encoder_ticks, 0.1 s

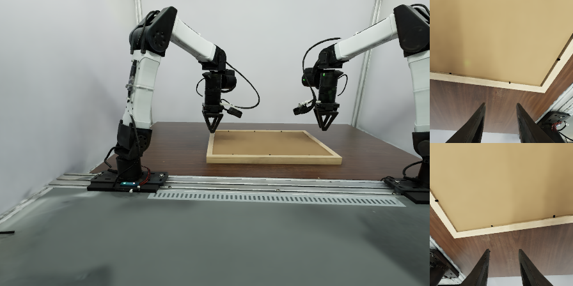R joints 31 108 87 -71 -1 -51, 294 -224 97, -3 -2 -100, 99 -15 -3, 44. L joints -39 106 84 -71 0 39, 258 193 92, -5 4 -100, -98 -21 4, 49. Camera -560 130 303, 95 6 -31, 6 -100 0
2397,3274,3033,1241,2042,1468,44,1604,3259,3003,1244,2045,2493,49

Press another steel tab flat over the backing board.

2444,3188,2929,1286,2060,1692,44,1548,3182,2929,1276,2032,2272,49
